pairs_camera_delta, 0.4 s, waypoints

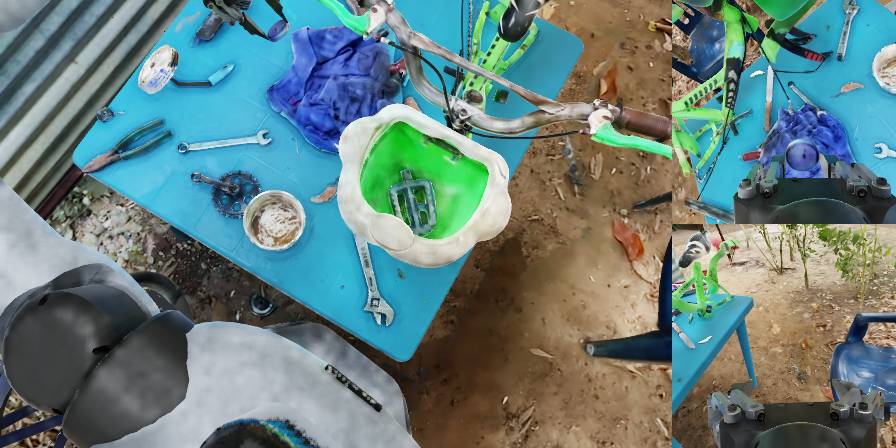R 483 316 664, 20 -63 75, 97 26 -4, 90. L -93 -297 862, 53 35 77, -79 55 29, 37. Camera 1036, 0 -25 -97

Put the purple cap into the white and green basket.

L: position x=+8 y=+95 z=-166 rotation rx=+4.2 ry=+24.9 rz=+9.1 grip=-11
